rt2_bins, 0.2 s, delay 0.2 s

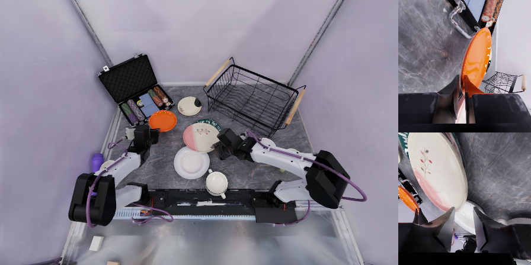R 224 -41 83, 46 26 -85, -74 -42 -52, 34. L 336 265 89, 82 12 -56, 57 -22 79, 6. Camera -110 15 851, 49 3 -87, 1 -100 -3

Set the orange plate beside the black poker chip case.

0 128 128 128 128 128 128 149 120 145 122 127 130 117 255
